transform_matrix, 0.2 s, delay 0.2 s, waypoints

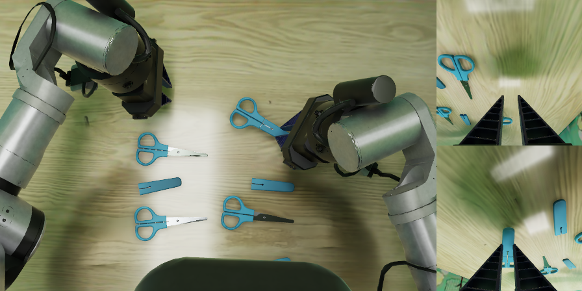R 377 -108 37, 15 30 -94, -89 45 0, 17. L 437 86 53, 0 -26 -97, 100 0 0, 23. Camera 137 -8 1136, 19 1 -98, 3 -100 0
right matrix: -0.428 -0.891 0.153 0.377 -0.840 0.455 0.295 -0.108 -0.333 -0.003 -0.943 0.037; gripper: 0.017
left matrix: -0.002 1.000 0.002 0.437 0.966 0.003 -0.257 0.086 -0.257 0.001 -0.966 0.053; gripper: 0.023

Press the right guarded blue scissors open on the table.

right matrix: -0.112 -0.993 0.048 0.424 -0.935 0.122 0.332 -0.050 -0.335 -0.007 -0.942 0.036; gripper: 0.000
left matrix: -0.001 1.000 0.004 0.438 0.966 0.002 -0.257 0.069 -0.257 0.003 -0.966 0.051; gripper: 0.022
